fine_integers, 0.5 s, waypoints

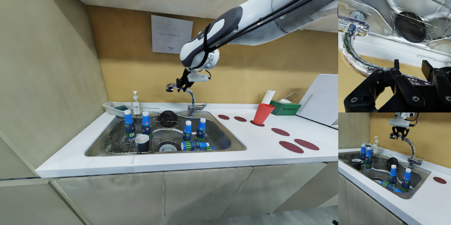R 813 200 228, 45 16 -88, -30 95 2, 45. Camera 122 382 379, 89 -13 -43, -12 -99 5
81322,20017,22845,-3991,26225,1270,4490

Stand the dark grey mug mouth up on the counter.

67801,33905,13942,-10429,27466,631,4485
